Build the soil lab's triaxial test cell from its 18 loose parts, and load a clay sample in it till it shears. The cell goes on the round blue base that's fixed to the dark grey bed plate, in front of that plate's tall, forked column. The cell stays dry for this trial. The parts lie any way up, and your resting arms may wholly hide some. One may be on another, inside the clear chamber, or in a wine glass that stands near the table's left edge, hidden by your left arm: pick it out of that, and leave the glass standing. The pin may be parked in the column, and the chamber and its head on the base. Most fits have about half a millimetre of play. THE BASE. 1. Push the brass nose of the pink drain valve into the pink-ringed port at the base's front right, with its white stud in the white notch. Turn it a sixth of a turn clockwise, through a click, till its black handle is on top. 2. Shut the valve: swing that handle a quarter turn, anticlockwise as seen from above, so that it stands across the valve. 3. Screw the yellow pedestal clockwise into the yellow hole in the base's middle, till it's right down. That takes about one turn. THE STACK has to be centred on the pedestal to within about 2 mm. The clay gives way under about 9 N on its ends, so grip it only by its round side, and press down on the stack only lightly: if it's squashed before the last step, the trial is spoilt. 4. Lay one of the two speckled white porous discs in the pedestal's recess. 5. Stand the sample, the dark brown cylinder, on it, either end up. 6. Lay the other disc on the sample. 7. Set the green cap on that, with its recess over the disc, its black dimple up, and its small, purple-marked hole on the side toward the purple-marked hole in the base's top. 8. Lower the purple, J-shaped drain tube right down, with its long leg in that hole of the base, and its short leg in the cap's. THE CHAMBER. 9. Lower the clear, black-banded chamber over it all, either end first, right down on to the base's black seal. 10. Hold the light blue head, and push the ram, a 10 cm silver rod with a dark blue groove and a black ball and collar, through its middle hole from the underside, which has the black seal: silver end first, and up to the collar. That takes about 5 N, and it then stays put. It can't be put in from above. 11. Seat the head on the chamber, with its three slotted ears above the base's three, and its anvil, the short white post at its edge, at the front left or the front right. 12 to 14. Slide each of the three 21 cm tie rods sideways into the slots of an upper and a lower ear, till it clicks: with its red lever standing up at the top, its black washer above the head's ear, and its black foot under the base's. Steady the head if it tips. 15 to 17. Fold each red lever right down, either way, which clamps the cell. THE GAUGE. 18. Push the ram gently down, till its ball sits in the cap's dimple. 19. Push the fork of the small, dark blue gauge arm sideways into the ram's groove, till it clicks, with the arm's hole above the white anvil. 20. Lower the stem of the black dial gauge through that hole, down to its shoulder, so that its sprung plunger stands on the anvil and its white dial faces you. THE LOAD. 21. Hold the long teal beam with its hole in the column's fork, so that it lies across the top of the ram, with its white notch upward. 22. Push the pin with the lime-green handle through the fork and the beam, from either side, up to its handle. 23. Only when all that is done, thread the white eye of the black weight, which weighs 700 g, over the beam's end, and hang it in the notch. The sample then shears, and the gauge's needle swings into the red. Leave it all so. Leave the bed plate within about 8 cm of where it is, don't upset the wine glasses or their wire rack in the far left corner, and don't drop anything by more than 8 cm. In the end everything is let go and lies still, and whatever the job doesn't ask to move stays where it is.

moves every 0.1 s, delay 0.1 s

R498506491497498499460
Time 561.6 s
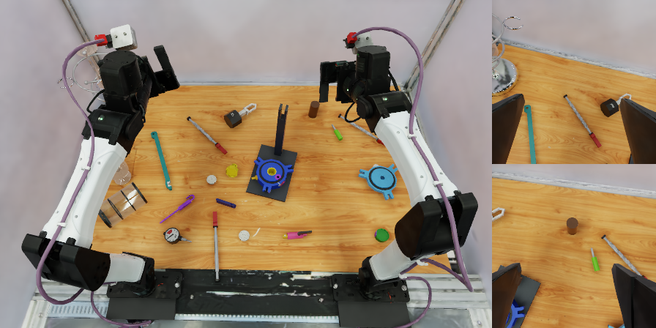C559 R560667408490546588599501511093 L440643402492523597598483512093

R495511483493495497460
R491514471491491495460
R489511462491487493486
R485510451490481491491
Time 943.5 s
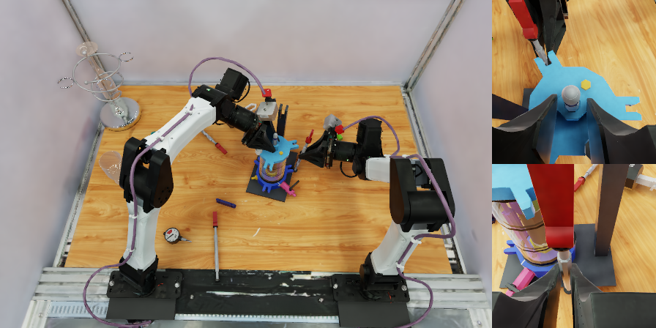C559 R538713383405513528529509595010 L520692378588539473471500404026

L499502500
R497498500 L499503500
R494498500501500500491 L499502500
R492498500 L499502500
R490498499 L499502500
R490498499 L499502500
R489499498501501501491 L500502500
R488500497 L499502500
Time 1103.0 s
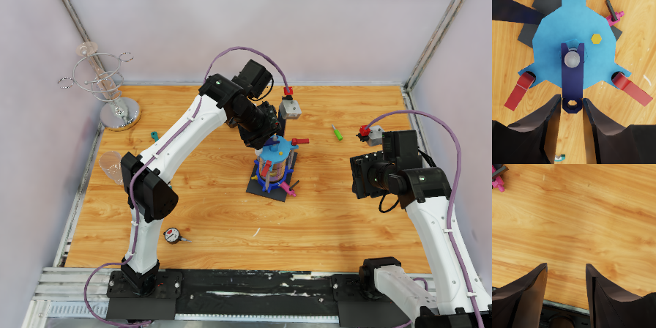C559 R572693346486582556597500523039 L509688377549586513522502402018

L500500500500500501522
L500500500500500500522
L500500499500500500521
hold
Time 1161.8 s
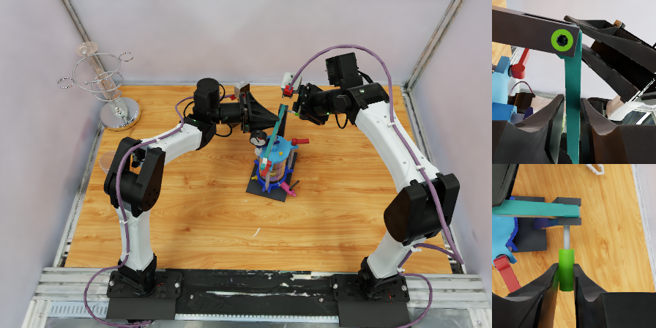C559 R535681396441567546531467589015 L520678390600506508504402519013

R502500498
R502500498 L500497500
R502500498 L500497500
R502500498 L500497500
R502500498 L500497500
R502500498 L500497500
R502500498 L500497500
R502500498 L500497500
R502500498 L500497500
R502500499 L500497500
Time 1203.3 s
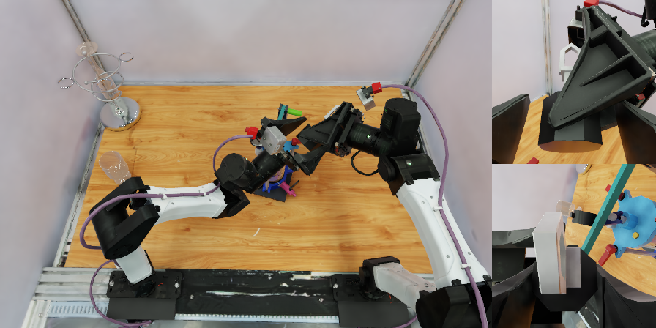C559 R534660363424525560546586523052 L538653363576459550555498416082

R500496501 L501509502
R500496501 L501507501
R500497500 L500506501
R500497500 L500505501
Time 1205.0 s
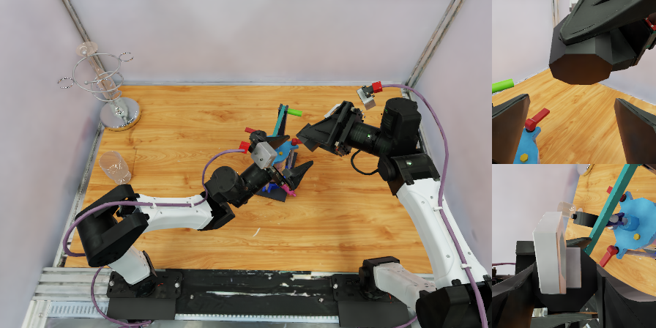C559 R534659363423524560545586523052 L527667358577473558560500420082

R501513497511495493490 L456504485496487519500
R500524494512494489490 L458510489494486522500
R499535488512493485490 L460517493492486524500
R500541485513492481490 L460522495490486525500
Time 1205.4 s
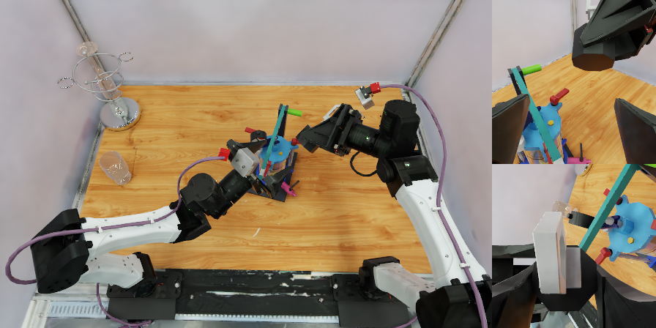C559 R534663363423524559549581532052 L514663353572484567569506427082

R497539483517491480490 L460519495489486523500
R496536482519490479490 L461512495488486521500
R495534483521490479490 L461504495488487518500
R494531486523490479490 L460502495488487518500
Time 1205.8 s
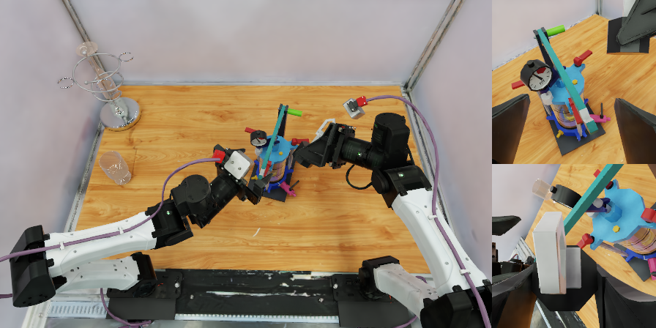C559 R532672357420527554556566550052 L503667351565505576575514435082

R493530487524491480490 L457504495487486517500
R492529488525491480490 L456505494485486517500
R491527489525491481490 L456505493484486516500
R490525490526491482490 L456505493483487515500
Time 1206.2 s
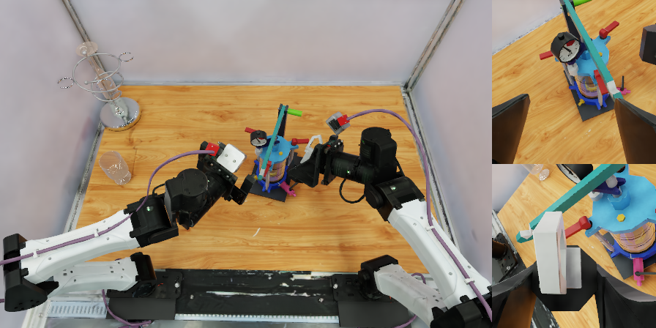C559 R527680350418531549558545568052 L492666350553523582580520443082

R489524491526492483490 L458507489480490513500
R488524492526493484490 L460510486478492512500
R485522492526494485490 L457511487476491511500
R483520494526495486490 L456513488474490510500
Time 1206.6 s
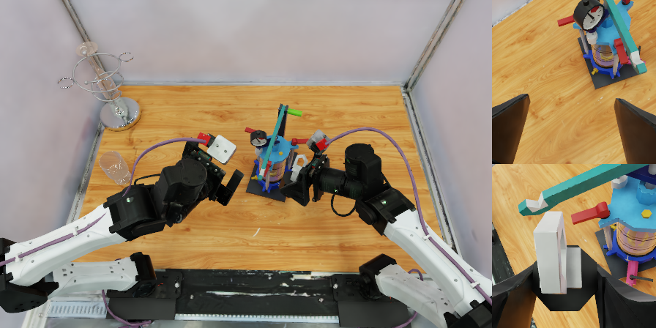C559 R522688344416534543552524582052 L482666348542542580582520446082

R478518496524496489490 L453515488472490510500
R475516498522498492490 L451514487471490509500
R471513501516500496490 L450514487471491506500
R468512503511503498490 L451514486472492504500
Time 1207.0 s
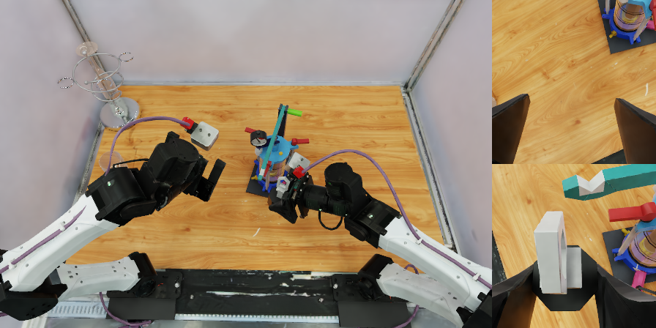C559 R513695337415535539544507590052 L467668348527563573587516453082

R469509508508504499490 L452515488474494500500
R471505510507505500490 L455515489476496498500
R480505509505504499490 L459512500484498495500
R486505506504502498490 L463508510492501494500
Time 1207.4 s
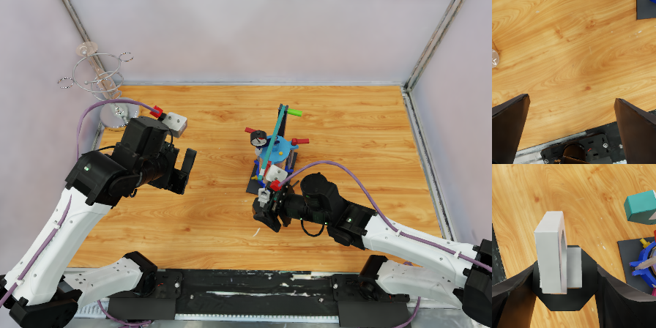C559 R504701334415539536541505591052 L449673348517579560594507465082

R492498507504501499490 L463513515499503495500
R495493509505502500490 L462520516502505497500
R496489511506503501490 L464530512503506499500
R496487511506503502490 L467530510505507499500
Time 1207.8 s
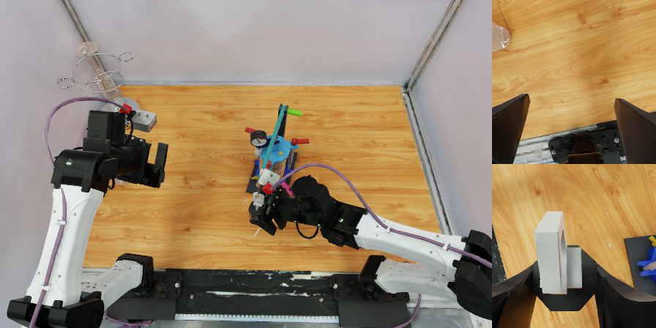C559 R503704334416542535540505591052 L433680352514582556596502473082

R496488511506503502490 L476527508506507499500
R496488511506503502490 L482524507506506499500
R496488510506503502490 L490519501502504499500
R496487508505502502490 L493516495499501499500
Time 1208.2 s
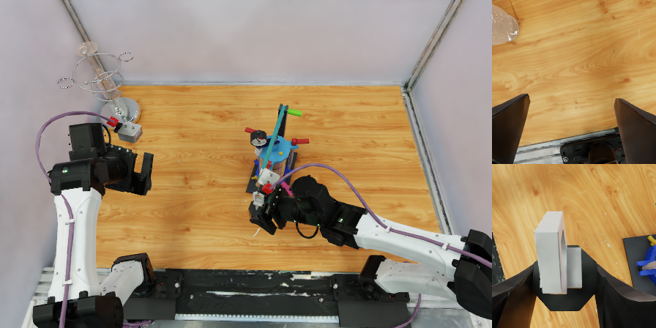C559 R503703335417542537542504591052 L425691352514582555596502473082

R497489506504501502490 L497508496
R498493503503500501490 L500503498
R500498501
R501502500 L502499500
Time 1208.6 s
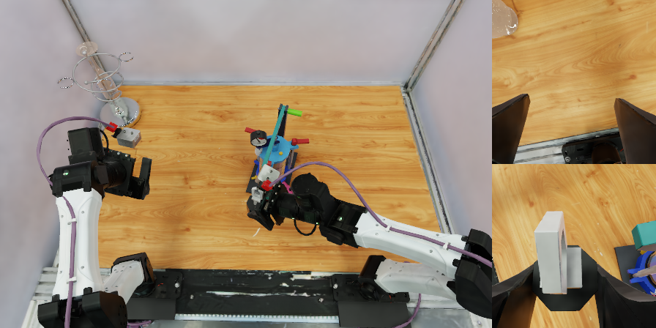C559 R502700337416538539543501590052 L423693351513583554596502474082

R501503499 L502499500
R501503498 L502499500
R501503498 L502499500
R501503498 L502499501
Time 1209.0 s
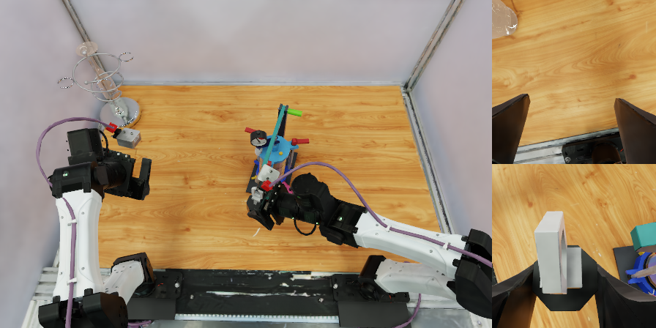C559 R502700337416538539543501590052 L424693350514583554596501473082

R501503499 L502499501
R501503499
R501503499
R501503499
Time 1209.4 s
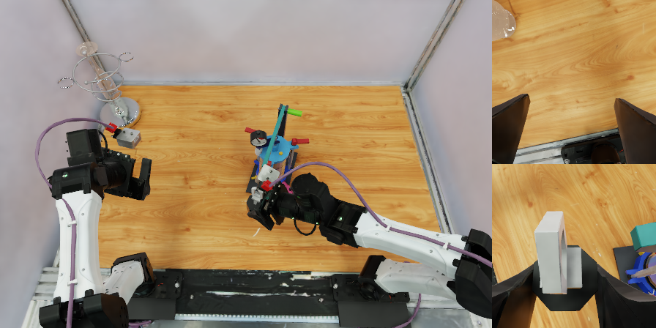C559 R502700337416538539543501590052 L424693351515582555596501472082

R501503499
R502505503498503498490
R502507507497507497490
R503507510497508496490
R503505512497509497490
R503501512498508498490
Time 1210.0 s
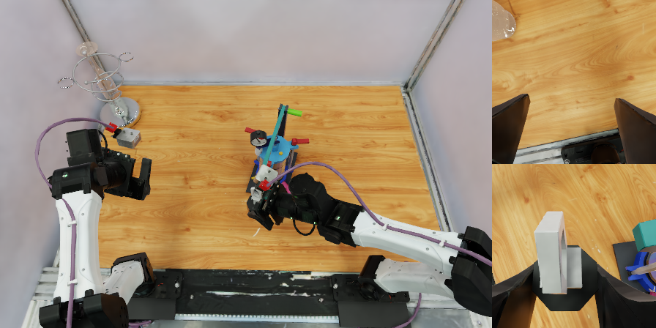C559 R502702338419542541546501589052 L424693351515582555596501472082

R503498512499506500490
R504497512499504501490
R504498511499503501490
R504498511499503501490
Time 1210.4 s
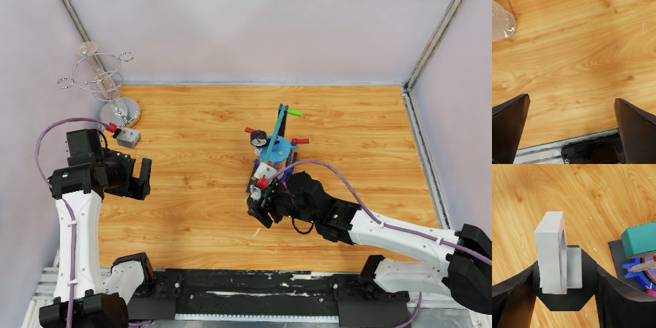C559 R502703340421543543548501588052 L424693351515582555596501472082

R502497509
R500496505
R500495504
R500495503
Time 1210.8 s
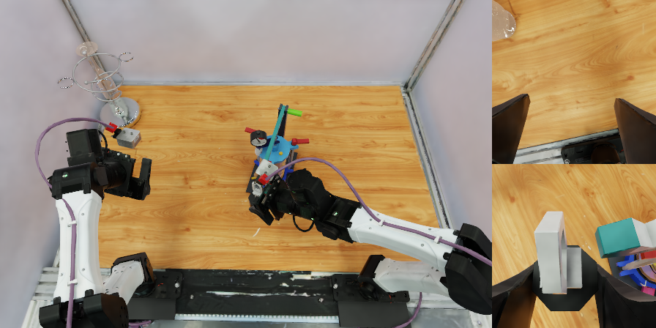C559 R503703341422543544550501587052 L424693351515582555596501472082

R500496503
R500496503
R500496503
R500496503
R500497502
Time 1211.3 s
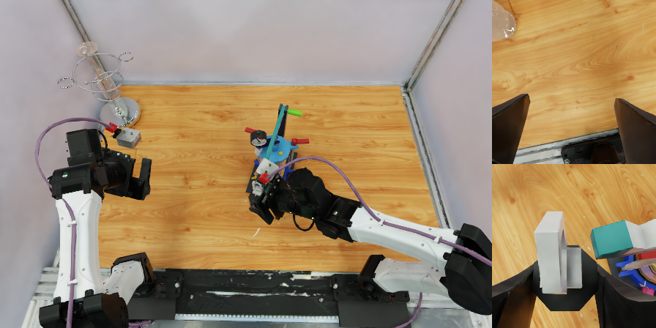C559 R503702342421543545550501587052 L424693351515582555596501472082

hold
hold
hold
hold
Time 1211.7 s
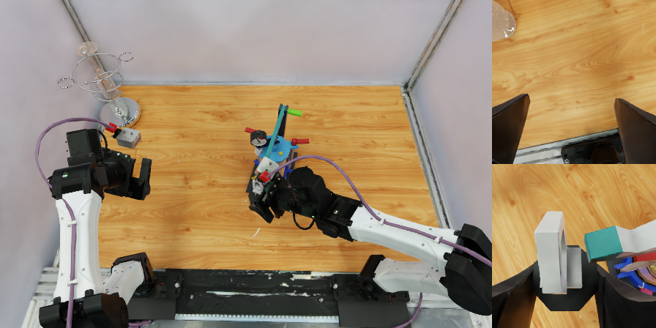C559 R503702342421542544550501587052 L424693351515582555596501472082

R501500502
R502500505500502500490
R503500507
R503500508500503499490
R503500509500503499490
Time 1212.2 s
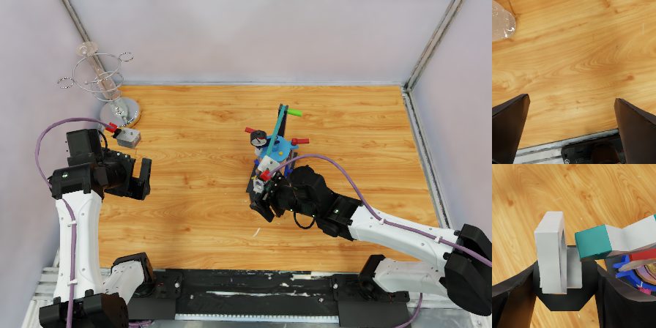C559 R504702344422542546551502586052 L424693351515582555596501472082

R502499509500503499490
R503500509500503499490
R504501509500503499490
R504502508500503499490
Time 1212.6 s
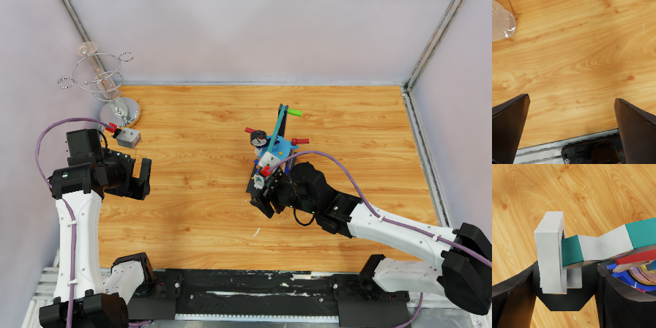C559 R504702346423542547553502585052 L424693351515582555596501472082

R504502508500503499490
R503501509500503499490
R503500509500503499490
R502499507
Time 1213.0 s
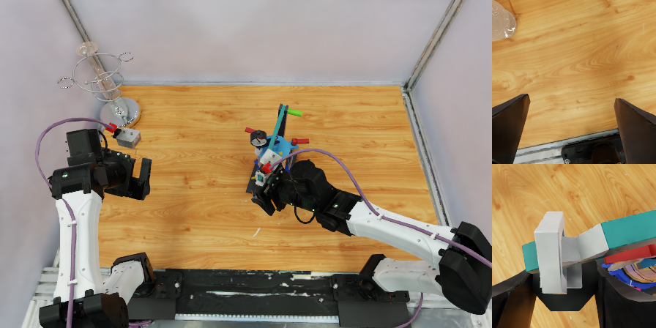C559 R505702348424543549555502583052 L424693351515582555596501472082

R502499504
R501500502
R501501501
R501502501
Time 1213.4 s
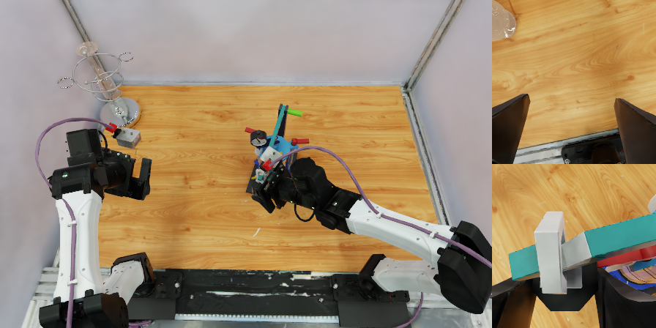C559 R505702349425543550556502583052 L424693351515582555596501472082

R501502501
R501502501
R501501501
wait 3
R499501500501498501490
R497501500502495503490
R497503501503494503490
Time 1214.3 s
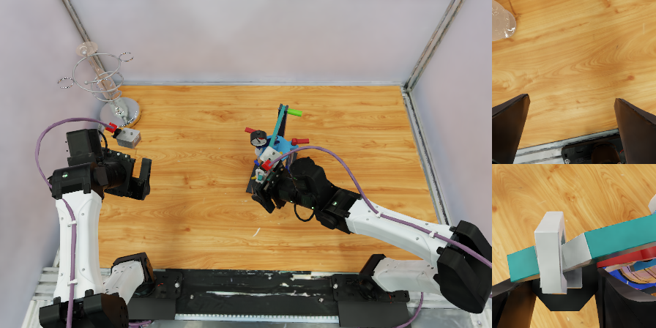C559 R506702349425543550556502583052 L424693351515582555596501472082

R496505501503492504490
R495507499504491504490
R496510497503491504490
R497514495502492503490
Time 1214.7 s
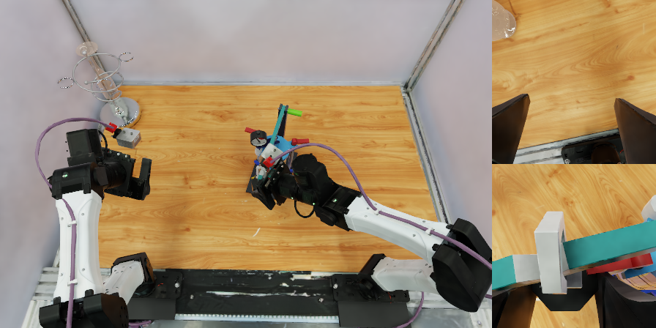C559 R505701352422540548553502585052 L424693351515582555596501472082

R499516493501494502490
R499516493501494501490
R499516492501495501490
R499518492501495501490
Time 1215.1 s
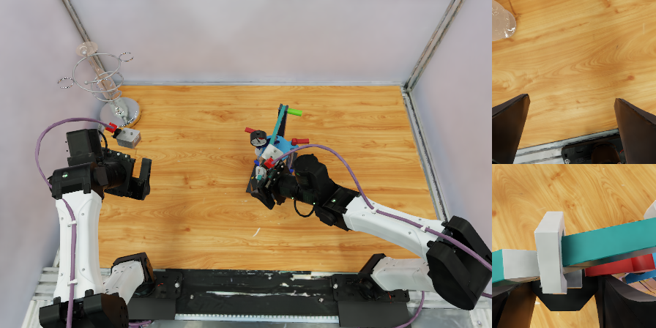C559 R504703352420538547551502586052 L424693351515582555596501472082

R500521492500495501490
R501522492499496500490
R503524491498496498490
R504524491498497498490
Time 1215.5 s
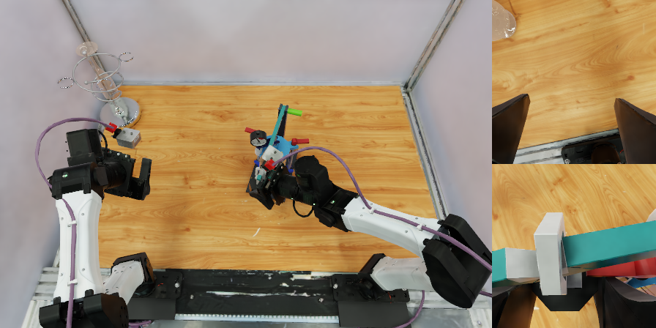C559 R503703352419535546550501587052 L424693351515582555596501472082

R505523491498497497490
R505523491497497497490
R505522491497497497490
R506522491497498497490
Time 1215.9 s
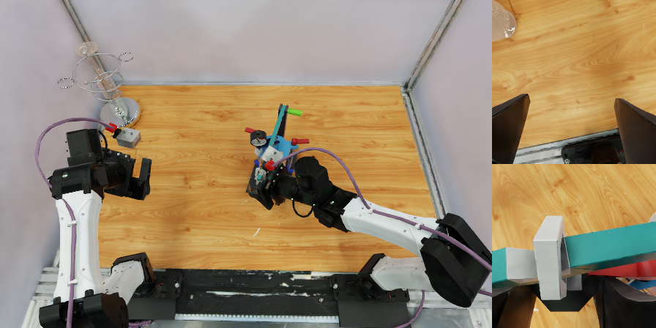C559 R503703352418534546549501587052 L424693351515582555596501472082

R506522491497498497490
R506521492497498496490
R506519494496499496490
R505517494496499496490
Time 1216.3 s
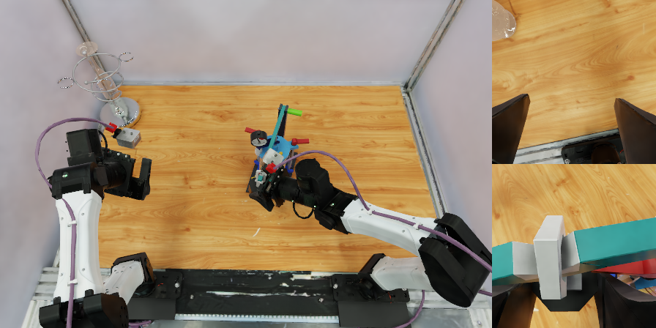C559 R503704352417533545548500588052 L424693351515582555596501472082

R505516494496500496490
R504514495496500496490
R503510496497500496490
R502507497497500497490
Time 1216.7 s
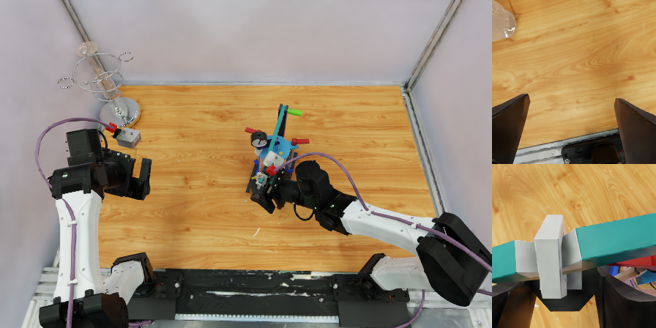C559 R504707351417535544548501588052 L424693351515582555596501472082

R502505497498500498490
R501503498
R501502499
R501502499
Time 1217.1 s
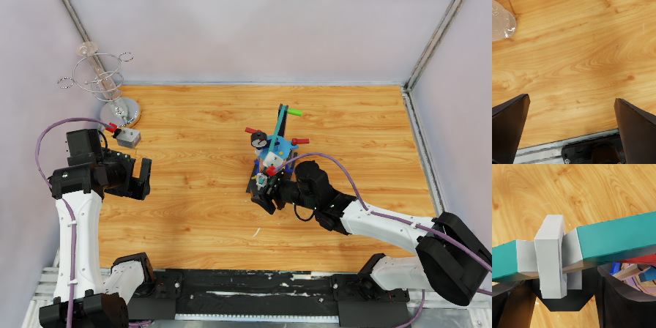C559 R504708351418536544548501588052 L424693351515582555596501472082

R501502499
R501502499
R501502499
R501502499
R501502499
R501502499
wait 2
R501501499499500499514
R501501499499500499514
R501501499499500499513
hold
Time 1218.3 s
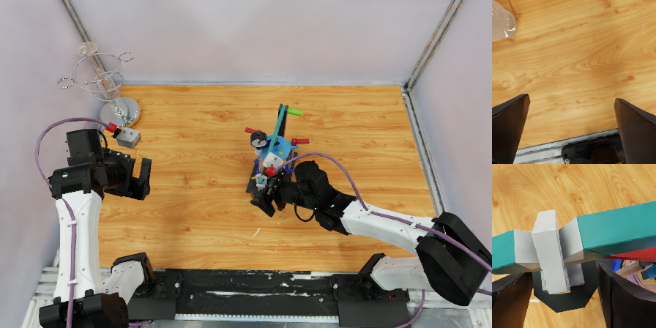C559 R505709350418538543548502588065 L424693351515582555596501472082

R498496501
R498495502
R498495502
R498495502
R498495502
R498495502
R498496501
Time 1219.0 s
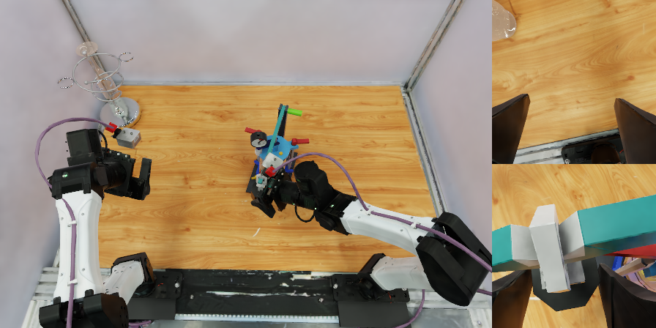C559 R505709350418538543548502588065 L424693351515582555596501472082

R499498501
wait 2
R504503494498498498500
R509508487495497496500
R518506481495496496500
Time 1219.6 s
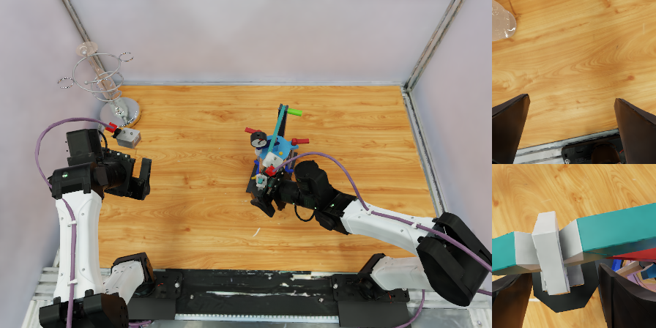C559 R505708350418538543547502588065 L424693351515582555596501472082

R525506477495496495500
R536505473494496495500
R543510469493497494500
R552517471490503491500
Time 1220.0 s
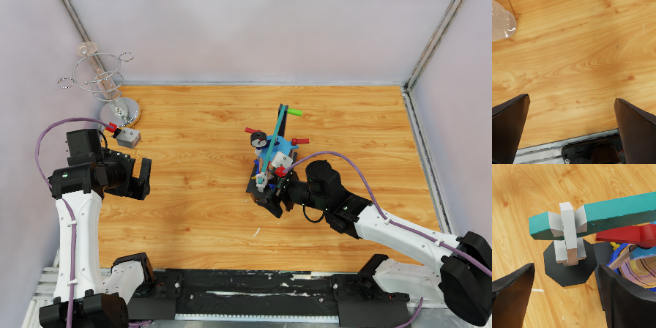C559 R512700346417534543546501589065 L424693351515582555596501472082

R556521474488508488500
R557524479484514485500
R558527481481518484500
R557526486478523482500
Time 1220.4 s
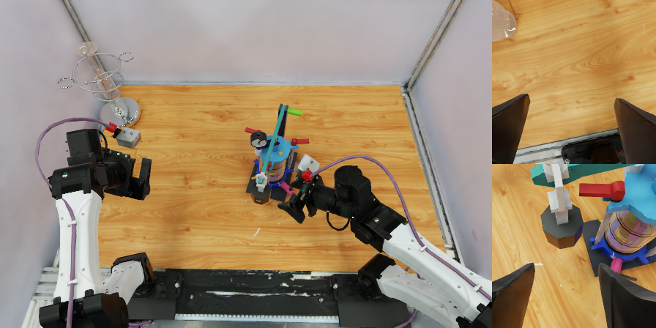C559 R526697341422539549554502584065 L424693351515582555596501472082

R558518490478527482500
R558512493478529482500
R559512494477531482500
R560514494476532482500
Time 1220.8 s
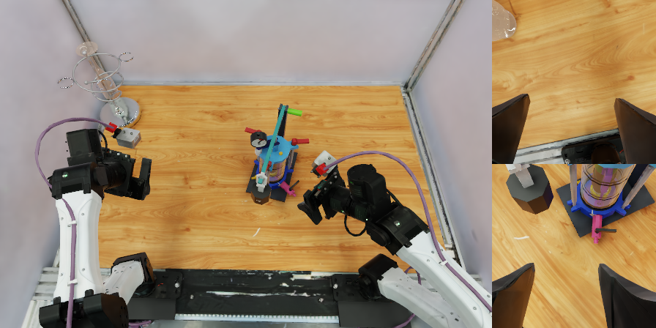C559 R540695341441554560573504568065 L424693351515582555596501472082

R559513493475532482500
R558513494475530482500
R558513495474529483500
R551512495476523487500
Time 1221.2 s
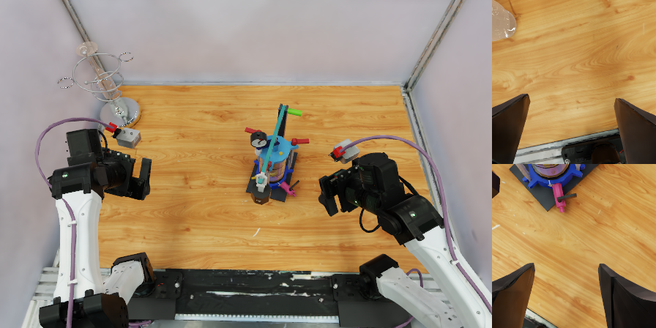C559 R555692342467569564590503544065 L424693351515582555596501472082

R543510494478517491500
R534509494482510494500
R528508496486506496500
R522506499491504497500
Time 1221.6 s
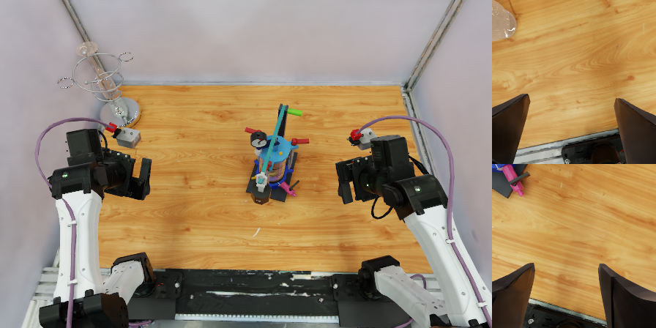C559 R567691345483579559597501526065 L424693351515582555596501472082

R518504504496504498500
R510505502496502499500
R505506499496500499500
R501506499496499500500
